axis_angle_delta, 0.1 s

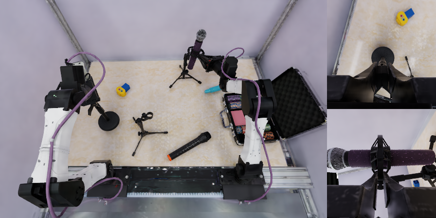R 602 -164 176, 87 49 -5, -18 21 -96, 9. L 284 344 267, 65 23 -72, 33 -95 -1, 26. Camera -109 18 862, 49 3 -87, 0 -100 -4

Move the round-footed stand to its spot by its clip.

right position: 0.0 0.0 0.0; gripper: 0.0
left position: 0.2 0.0 0.1; rotation: 0.27 -0.90 0.36 0.7; gripper: 0.0
